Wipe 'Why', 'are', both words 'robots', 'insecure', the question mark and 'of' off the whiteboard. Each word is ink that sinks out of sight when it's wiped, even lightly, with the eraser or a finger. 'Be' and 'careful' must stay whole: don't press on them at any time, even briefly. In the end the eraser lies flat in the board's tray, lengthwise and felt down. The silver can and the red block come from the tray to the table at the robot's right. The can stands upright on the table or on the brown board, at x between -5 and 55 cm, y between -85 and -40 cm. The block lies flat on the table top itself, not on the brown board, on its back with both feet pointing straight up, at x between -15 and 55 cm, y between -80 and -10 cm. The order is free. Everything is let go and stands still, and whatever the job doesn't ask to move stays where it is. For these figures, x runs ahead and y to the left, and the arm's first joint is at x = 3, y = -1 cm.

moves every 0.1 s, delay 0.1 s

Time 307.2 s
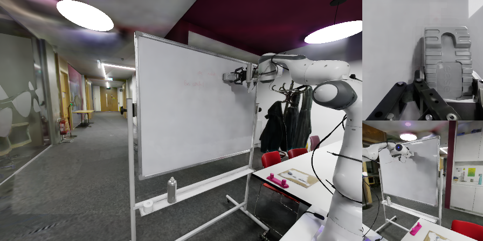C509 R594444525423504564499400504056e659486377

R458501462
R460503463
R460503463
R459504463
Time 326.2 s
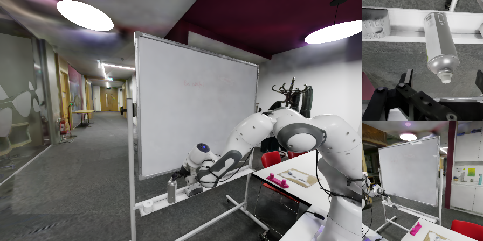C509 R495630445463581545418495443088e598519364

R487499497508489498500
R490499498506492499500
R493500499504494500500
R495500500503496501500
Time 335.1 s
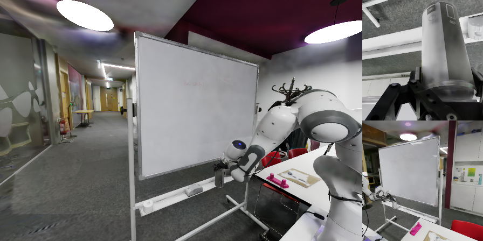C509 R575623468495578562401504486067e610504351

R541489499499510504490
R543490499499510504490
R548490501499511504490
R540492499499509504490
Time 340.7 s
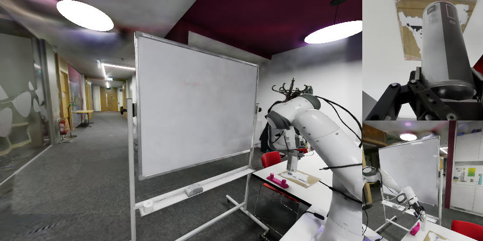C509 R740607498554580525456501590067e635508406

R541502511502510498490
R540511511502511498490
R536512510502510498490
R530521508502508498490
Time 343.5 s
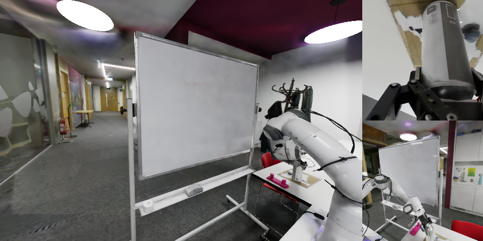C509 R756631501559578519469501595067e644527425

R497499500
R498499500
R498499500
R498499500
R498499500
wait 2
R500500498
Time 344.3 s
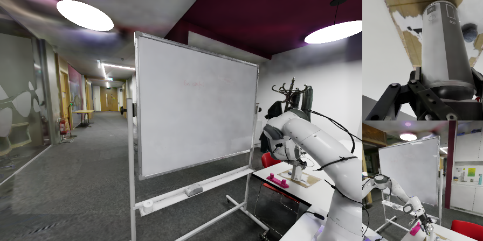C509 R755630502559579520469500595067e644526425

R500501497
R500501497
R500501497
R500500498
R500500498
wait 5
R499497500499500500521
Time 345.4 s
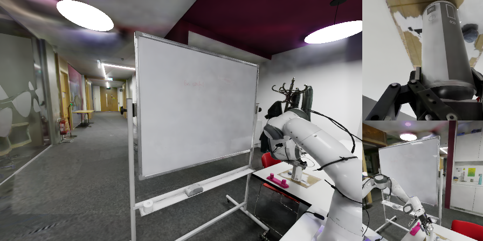C509 R756630501558579519469500595067e644526424

R499495500499500500521
R499495499499500500521
R499495499499500499514
R498498498
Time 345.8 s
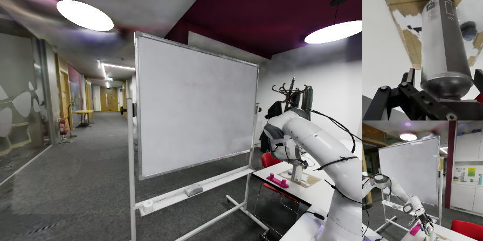C509 R756629502558579520468499595088e645525424

R497500497
R486488492
R475475488
R465460485
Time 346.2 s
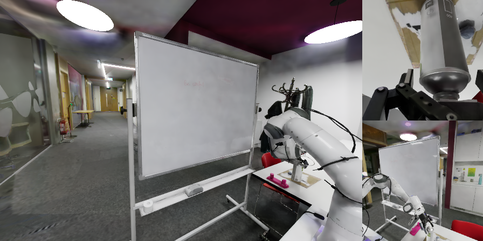C509 R755627502559578520468499595088e643524423

R458451483
R457446481
R459445480500503501500
R471462484500503501500
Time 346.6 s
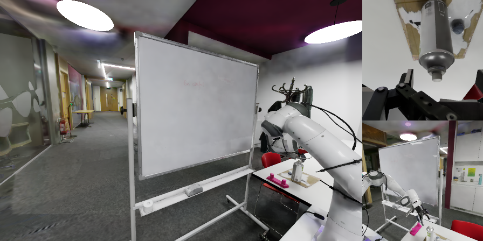C509 R743610498559578520466501594088e632517413

R483478490501503501500
R494491494501503500500
R500496497501503499500
R501495500501503498500
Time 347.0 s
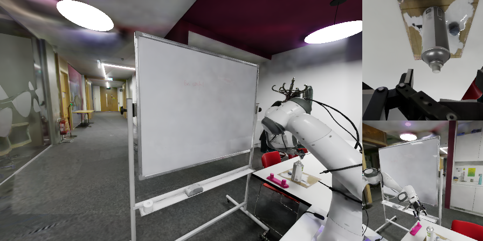C509 R739606495557580520466501594088e628513406

R500494502501503498500
R499494503501502498500
R499495503
R499497502
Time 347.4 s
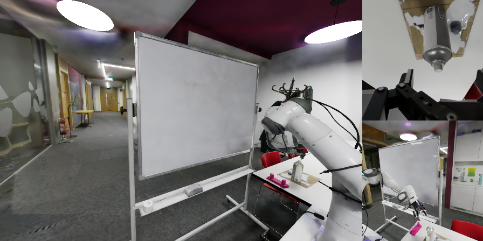C509 R738605495558579519468500595088e628513406

R500498502
R502499501
R503500501
R502500501
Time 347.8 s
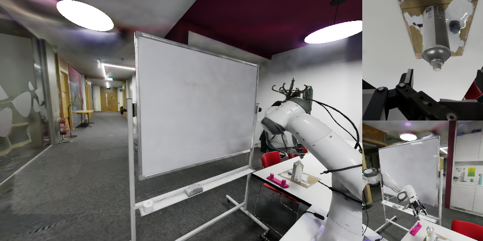C509 R738605495558579519468500595088e627513406

R501500502
hold
hold
hold
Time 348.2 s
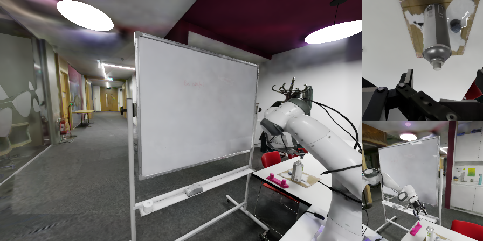C509 R738605496559578519468501595088e626514406

hold
hold
hold
hold
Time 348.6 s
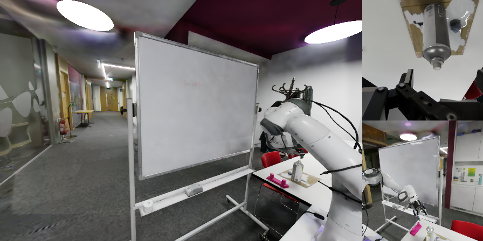C509 R738605496559578519468501595088e626514406

hold
hold
hold
hold
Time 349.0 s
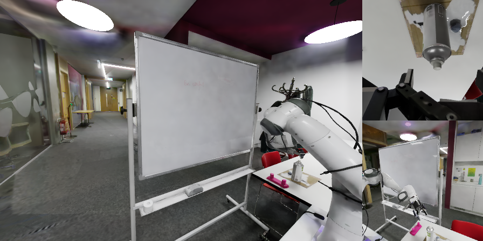C509 R739605496559578519469501595088e626514406

hold
hold
hold
hold
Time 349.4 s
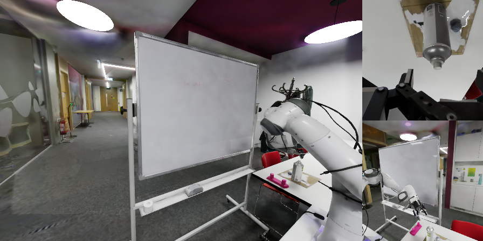C509 R739605496559578519469501595088e626514406

done
